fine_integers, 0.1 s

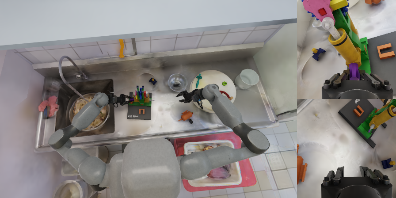R 461 -300 148, 20 49 -85, 77 46 45, 42. L 513 67 86, 17 -73 -66, -91 13 -38, 22. Camera 75 -44 1285, 34 -2 -94, -10 -100 -2
46149,-29972,14846,-13680,-26474,-8449,4204,51285,6662,8615,15428,-20943,10851,2187

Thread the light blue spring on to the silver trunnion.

45464,-34184,16201,-12961,-29374,-6542,4102,51271,6666,8605,15429,-20931,10858,0
